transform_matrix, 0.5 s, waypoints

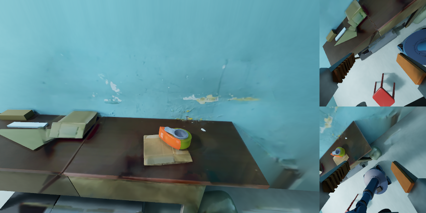R 269 -493 395, 48 1 -88, -57 -76 -32, 68. L 269 487 389, 46 2 -89, -56 -77 -31, 68. Base. Head 0 32. Camera 140 0 571, 85 0 -53, 0 -100 0
right matrix: 0.666 -0.574 0.477 0.269 -0.656 -0.755 0.007 -0.493 0.357 -0.317 -0.879 0.395; gripper: 0.068
left matrix: 0.685 -0.563 0.462 0.269 -0.643 -0.766 0.021 0.487 0.343 -0.311 -0.886 0.389; gripper: 0.068
base: 0.000 0.000 0.000
head: 0.000 0.563

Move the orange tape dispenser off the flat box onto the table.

right matrix: 0.666 -0.573 0.478 0.269 -0.654 -0.756 0.005 -0.493 0.359 -0.316 -0.878 0.395
left matrix: 0.685 -0.562 0.463 0.269 -0.643 -0.766 0.021 0.487 0.343 -0.312 -0.886 0.389
base: 0.025 -0.006 0.000
